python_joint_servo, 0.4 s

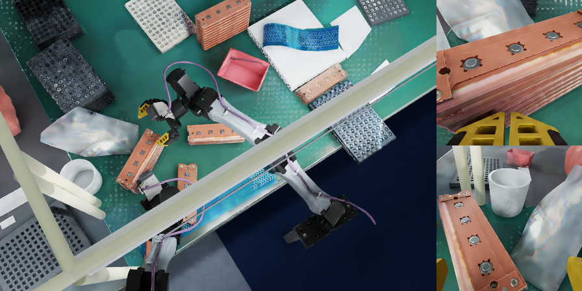R joints 19 150 138 -31 -64 -46, 529 27 150, 1 95 -30, 99 2 10, 92. L joints -38 104 46 25 -38 -21, 406 122 86, 90 8 -43, 8 -100 -2, 0. Camera 58 72 1349, 25 -16 -96, -53 -85 0
right.servo_j([0.330, 2.627, 2.412, -0.541, -1.116, -0.805])
right.gripper.move(0.092)
left.servo_j([-0.662, 1.812, 0.807, 0.430, -0.669, -0.361])
left.gripper.move(0.000)

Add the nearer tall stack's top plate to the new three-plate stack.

right.servo_j([0.361, 2.666, 2.442, -0.613, -1.132, -0.819])
right.gripper.move(0.093)
left.servo_j([-0.651, 1.815, 0.812, 0.431, -0.660, -0.354])
